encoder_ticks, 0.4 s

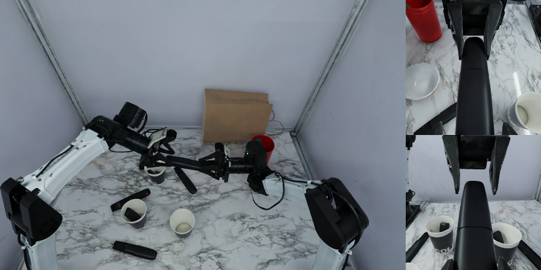R joints 29 108 62 43 -61 -1, 343 -44 238, 1 100 -2, 100 -1 -1, 35. L joints -29 114 115 -61 46 46, 348 66 272, -3 -80 -60, -100 0 5, 51. Camera -88 -29 853, 68 -2 -73, -1 -100 2
2377,3282,2757,2541,1357,2033,35,1723,3342,3358,1356,2576,2574,51

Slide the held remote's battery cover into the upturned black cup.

2377,3282,2757,2540,1359,2033,0,1723,3342,3358,1355,2576,2574,0
